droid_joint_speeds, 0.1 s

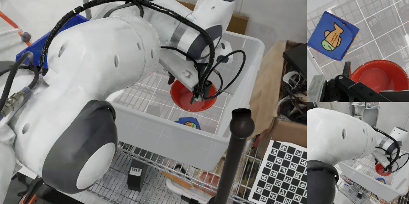R joints -12 53 2 -66 6 111 7, 722 -108 160, -11 15 -98, 35 93 10, 89. Camera 158 -296 907, 53 27 -80, 45 -89 0

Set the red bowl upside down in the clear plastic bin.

[0.07, -0.25, -0.07, -0.53, 0.30, 0.61, 0.86, 0.00]
